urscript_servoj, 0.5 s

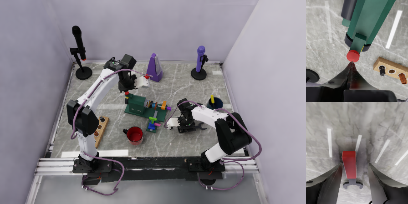R joints 25 89 44 -44 -4 -76, 220 -232 19, 0 6 -100, 98 19 1, 47. L joints -29 110 111 -76 7 58, 363 128 206, 18 -23 -96, -98 -8 -17, 0. Camera -165 17 978, 51 -4 -86, -2 -100 3
servoj([0.4345, 1.5620, 0.7637, -0.7646, -0.0629, -1.3235]) # right
rq_move(119) # right
servoj([-0.5013, 1.9210, 1.9313, -1.3231, 0.1232, 1.0065]) # left
rq_move(255) # left

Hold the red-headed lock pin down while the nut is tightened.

servoj([0.4360, 1.5663, 0.7507, -0.7658, -0.0594, -1.3149]) # right
rq_move(135) # right
servoj([-0.5013, 1.9210, 1.9336, -1.3231, 0.1231, 1.0065]) # left
